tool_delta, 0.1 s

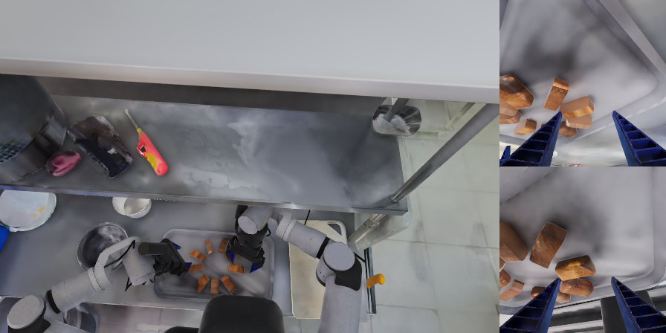R -7 1186 230, -15 94 -30, 89 -1 -46, 69. L -214 1183 260, 27 94 21, -62 0 78, 69. Camera 1237, 1 88 47, 100 -2 0

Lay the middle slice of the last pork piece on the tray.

R503513499507499517501 L522520492506500517501
